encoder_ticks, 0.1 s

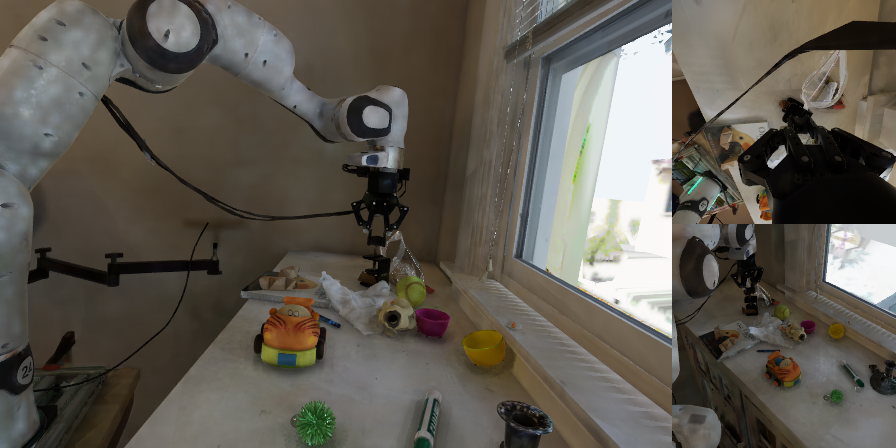R joints 33 28 -13 -81 5 108 136, 642 274 110, 0 -1 -100, 90 -43 0, 31. Camera 329 -562 266, 24 96 -14, 97 -23 8
2426,2364,1902,1121,2110,3282,3596,31

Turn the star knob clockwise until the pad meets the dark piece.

2426,2363,1903,1120,2110,3283,3596,65
